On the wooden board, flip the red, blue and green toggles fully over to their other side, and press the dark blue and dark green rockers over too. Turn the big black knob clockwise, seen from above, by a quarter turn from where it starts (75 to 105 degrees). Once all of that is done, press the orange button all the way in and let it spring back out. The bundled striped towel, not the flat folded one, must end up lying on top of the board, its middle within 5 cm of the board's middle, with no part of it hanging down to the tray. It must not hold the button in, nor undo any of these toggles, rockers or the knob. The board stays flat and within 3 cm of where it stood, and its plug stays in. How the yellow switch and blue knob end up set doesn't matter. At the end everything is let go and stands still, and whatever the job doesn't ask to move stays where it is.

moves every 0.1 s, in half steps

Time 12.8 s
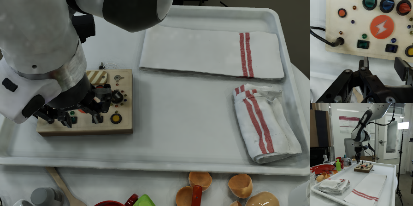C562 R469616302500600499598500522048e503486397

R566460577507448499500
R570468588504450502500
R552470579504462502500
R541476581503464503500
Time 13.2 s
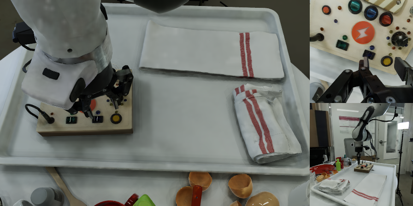C562 R478616309502600500591499542048e504479399

R529478577503462503500
R522478568503468503500
R517486559503478503500
R510490549503486503500
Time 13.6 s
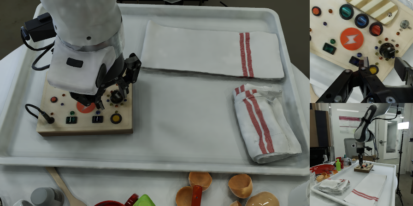C562 R481618315501600500585499553048e505476400

R507486539503490503500
R503488531503494503500
R501488526503494503500
R501490523
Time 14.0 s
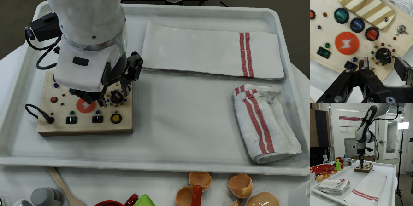C562 R482620317501600501584499554048e505476400

R500494521
R500500518
R499498517
R497498515
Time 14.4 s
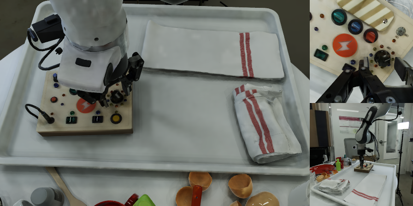C562 R482621318501600501584499554048e505477400

R498496513
R498492513
R496490511
R496486511
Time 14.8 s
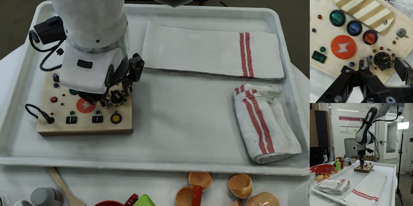C562 R482623318501600501584499554048e505477400

R498486510
R498484510
R498484510
R498484510
R499486511
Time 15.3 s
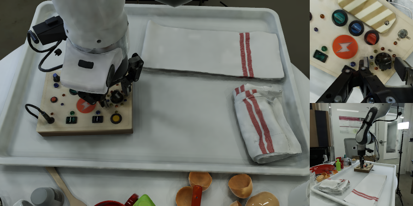C562 R482622318500600501583499556048e505477400

R501486510
R502488509
R502492506
R501496504
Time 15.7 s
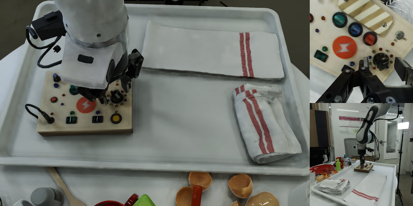C562 R482621319500600501583499556048e505475400

hold
hold
hold
hold
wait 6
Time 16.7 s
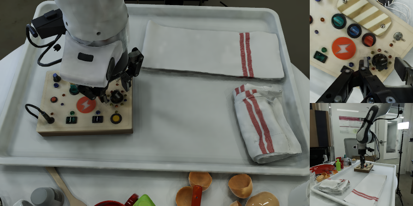C562 R482620320500600502583499556048e505475401

R500502497500502500460
R500502497500502500460
R500502497500502500460
R500502497500502500465
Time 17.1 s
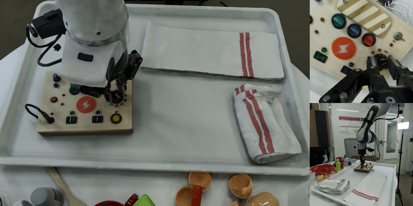C562 R482620320500600502583499556024e505475401

R500502497500500500475
R500502497500500500477
R500502497500500500477
R500502497500500500477
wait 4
R500502497500516500490
R500502497500532500490
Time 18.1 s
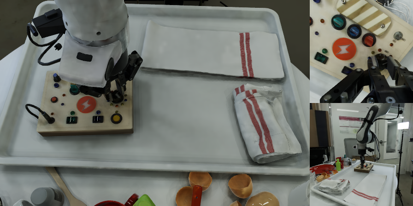C562 R482620320500600502585499553023e505475401

R500502497498570501490
R502502499498602501490
R500502500500628503490
R500502500501640504490
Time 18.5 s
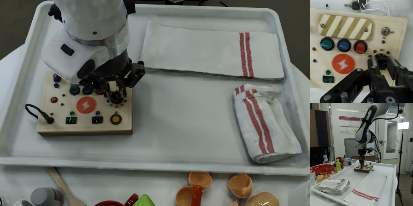C562 R482620319501600501600499504023e509475400

R500502500501646504490
R498502501503646503490
R497502500503634503490
R496502501503622503490
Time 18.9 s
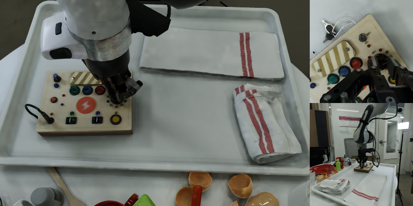C562 R482620319500600500577500436023e516476399

R496502501503582503490
R494502502503546503490
R494502502503522500490
R494502502503510500490
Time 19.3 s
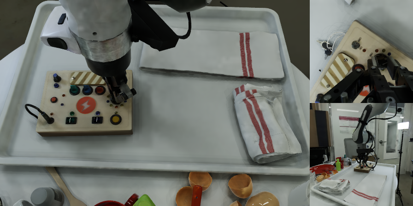C562 R482620319500600501558501418023e519477398

R494502502503506500490
R494502502
R494502502
R494502502
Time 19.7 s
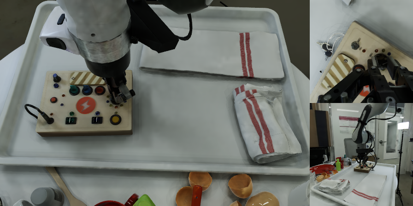C562 R482620319500600501556501417023e520478398

R495502504
R495502504
R495502504
R495502504
R497502503
R498502504
R498502504
R498502504
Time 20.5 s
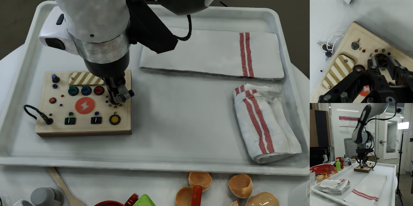C562 R482620319500600502556501417023e520478398

R498502504500498500528
R498502504500498500528
R498490504500498500528
R503474500499498498519
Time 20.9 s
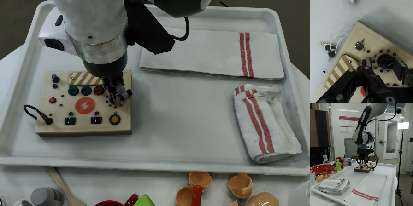C562 R480622320499600503555503417045e520479398

R508452493497498500510
R509434492
R503430497
R495432507499500496500
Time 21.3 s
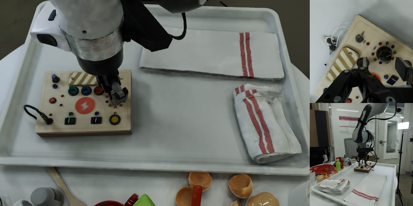C562 R478618319498600501555502417050e520478398

R477444520
R462456530500502494500
R461472534
R465484530500502494500
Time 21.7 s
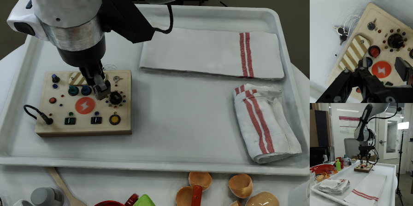C562 R470615321497600502553503415050e518476399

R484484521
R500490513
R509498508
R517498504
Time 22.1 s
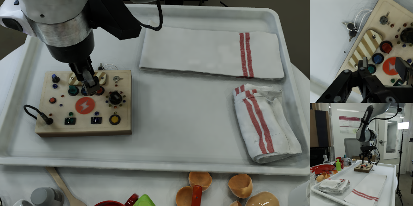C562 R467616324498600503553504415050e516476399

R517502501498498494500
R517504498496500495500
R517502496496500495500
R516502491493500495500
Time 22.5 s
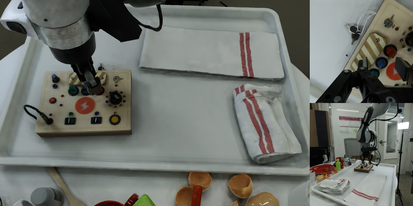C562 R467619326498600504553505415050e516477398

R516504489493500495500
R517500486493500495500
R515500484493500495500
R514500483493500495500
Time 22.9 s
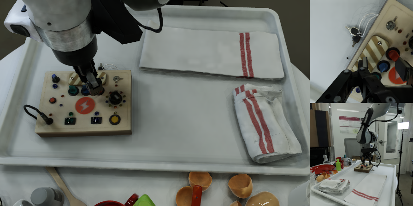C562 R467621326498600505553505415050e515478398

R516496481493500495500
R514494480493500495500
R514492480493500495500
R514490480493500495500
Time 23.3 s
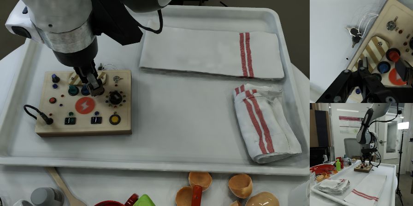C562 R467622326498600505553505415050e515479398

R514490480492500494500
R514488480492500494500
R513488484493500495500
R509488489
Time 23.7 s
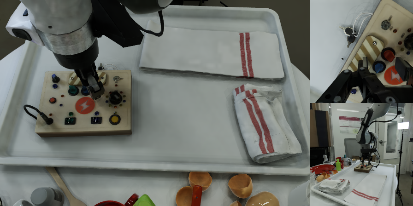C562 R468622324499600503553503415050e514479398

R507488496
R506490500
R504492505
R504496507
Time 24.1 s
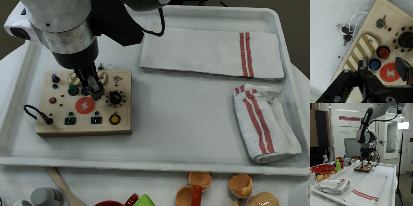C562 R468620323500600501553501415050e514478398

R502500509
R502502511
R502500509
R501500507
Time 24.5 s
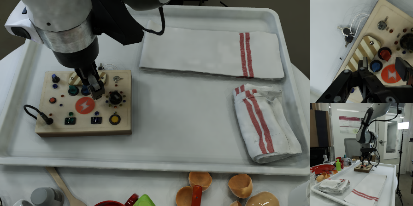C562 R469620324500600502553501415050e514478398

hold
hold
hold
hold
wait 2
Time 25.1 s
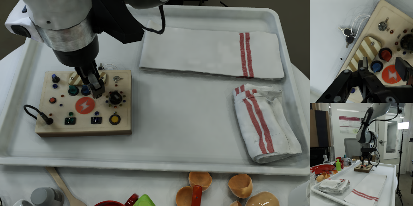C562 R469620324500600502553501415050e514477399

R499500498498494501464
R499500498498490501464
R499500498500484500467
R500500500500482500477
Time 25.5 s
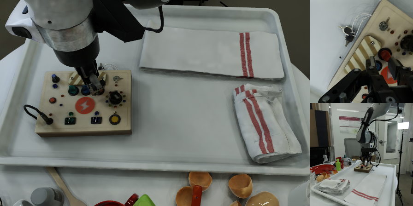C562 R469620324500600501557501418023e514477399

R497498500500486500487
R496500501501492502500
R494500502
R494500502
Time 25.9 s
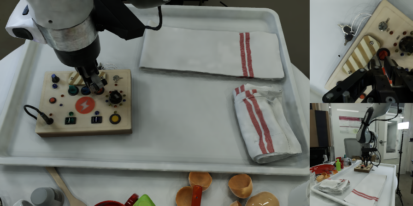C562 R469620324500600501560501420015e514477399

R494500502
R496500501
R496500501
hold
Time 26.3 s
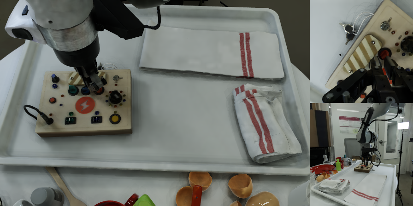C562 R469620324499600501561501421015e513477399

hold
hold
hold
hold
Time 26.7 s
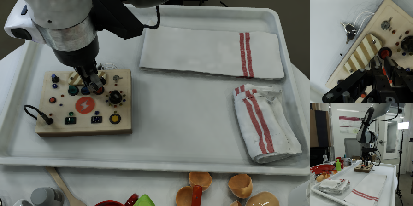C562 R468620324499600501561501421015e513477399

R500502500500510500536
R500502500500518500536
R496504501500520500533
R492506499500520500524
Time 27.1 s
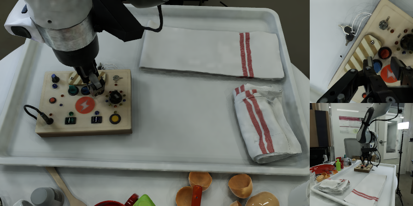C562 R468620324499600501556501417040e513477399

R484506500500512500514
R482506500500506500505
R483506499
R486506496502484499500
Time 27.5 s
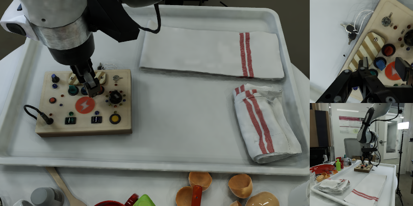C562 R466620325499600501553501416050e512477399

R488506495502468499500
R492506491502454499500
R495506485500448497500
R497504484499444498500
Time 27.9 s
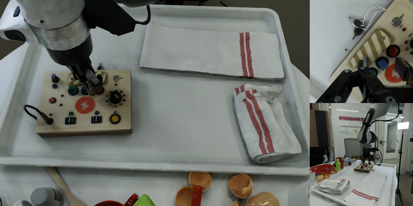C562 R465621325499600502569502428050e510477399

R497502484499442498500
R497502487499442498500
R497502490499442498500
R497502490499440498500
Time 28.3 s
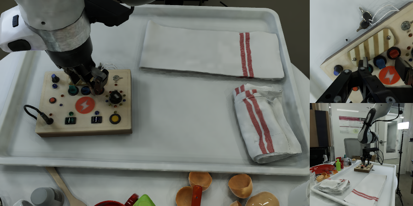C562 R465621324499600502587502450050e507477399

R496502493500440497500
R496502493500456497500
R496502493499474498500
R498502494500486500500
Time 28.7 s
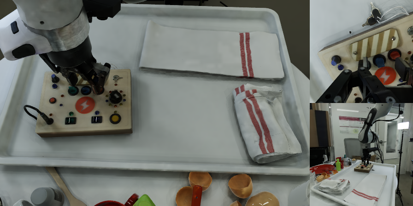C562 R465620324500600501595501468050e505476400

R498504494500492500500
R498504494
R496504495
R496504495
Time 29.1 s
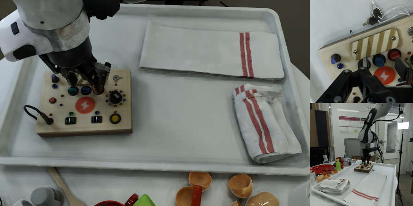C562 R465620324500600501596501471050e505476400

R496506495
R497506497
R497506497
R497506497
R499506498
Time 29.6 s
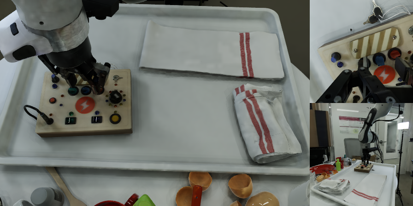C562 R465620323499600501596501471050e505476400

R499506498
R500504500
hold
hold
hold
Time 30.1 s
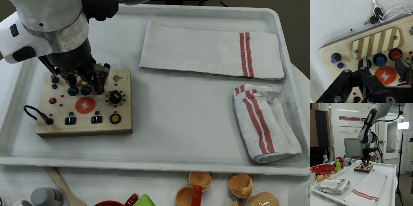C562 R465621323500600501596501471050e505477400

R500484500
R500466500
R499452498
R499442498
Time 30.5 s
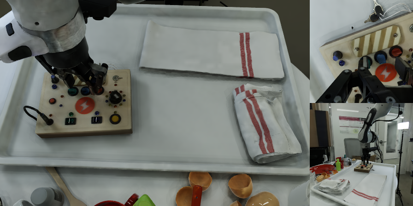C562 R464619322500600501596501471050e504476400

R488444489499490498500
R476452484497482497500
R462472477496476495500
R455486475496476495500
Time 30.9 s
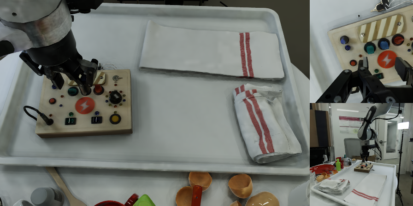C562 R460613319501600499598499479050e503475401

R461498476496480495500
R469512476497484497500
R480522480499488498500
R487524482500490497500
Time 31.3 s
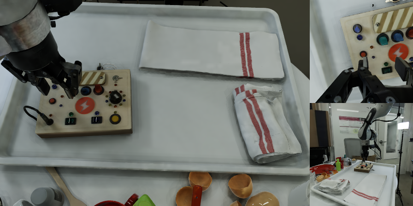C562 R455614316502600497599497486050e498478401

R493520485502492499500
R497516490500494500500
R499514496
R503514500
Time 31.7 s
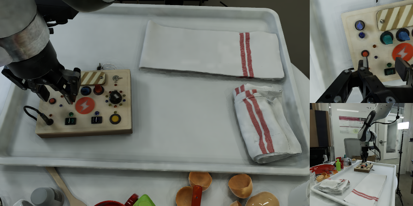C562 R454618314503600498599497488050e497482399

R503510500
R503508500
R503508500
R502504499
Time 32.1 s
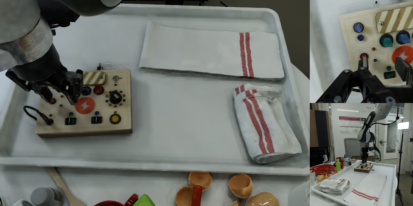C562 R455619315503600498599497488050e497483399

hold
hold
R499498496
R499498496
hold
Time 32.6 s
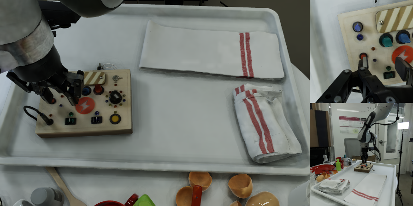C562 R455620315503600498599497488050e497483399

hold
hold
R500496503
R503496503
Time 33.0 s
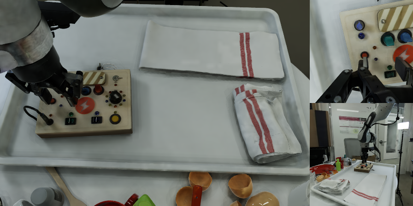C562 R454620314503600497599497489050e496483399

R503496503
R503498503
R501498504
R503502503
R501508502
R501510502
R501512502
R500516503
R498518501
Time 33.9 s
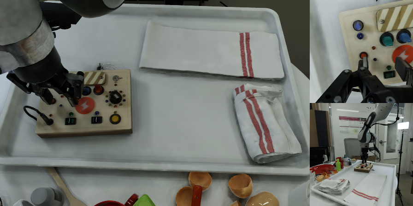C562 R455620314503600497599497489050e496483399

R498520501
R497520500
R499522498
R497522497
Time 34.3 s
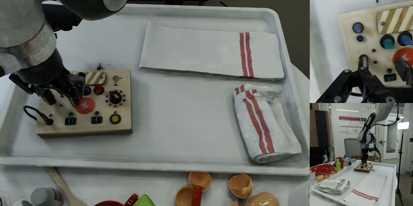C562 R455622315503600497599497489050e496484399

R497520497
R496516495
R496514495
R496514495
R496514495
R496514495
R496514495
R496514495
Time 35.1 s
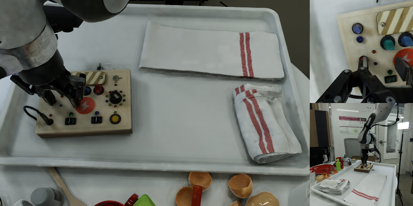C562 R455623315503600497599497489050e496485399

R496512495
R497512497
R499512498
R500512500
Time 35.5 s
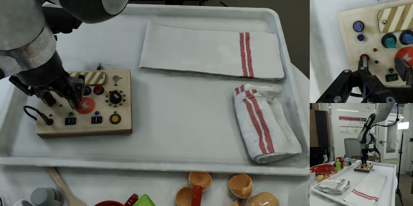C562 R454623314503600497599497488050e496485399

R501512502
R501512502
R501512502
R501512502
R501512502
R501512502
R501494502502498499538
R501476502502498499538
